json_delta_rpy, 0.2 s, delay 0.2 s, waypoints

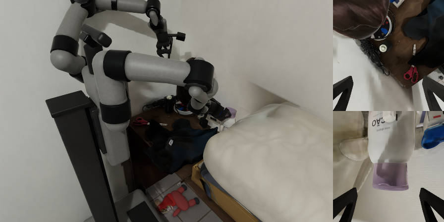R 522 -171 192, 86 -14 -50, 16 99 0, 78. L 399 146 414, 30 -2 -95, -66 -73 -19, 89. Camera -196 -680 763, 48 67 -56, 82 -58 0

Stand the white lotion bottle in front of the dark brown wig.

{"right": {"position": {"x": 11.6, "y": -0.9, "z": -8.0}, "rotation": {"roll": 0.1, "pitch": 0.2, "yaw": -0.1}, "grip": 0.88}}
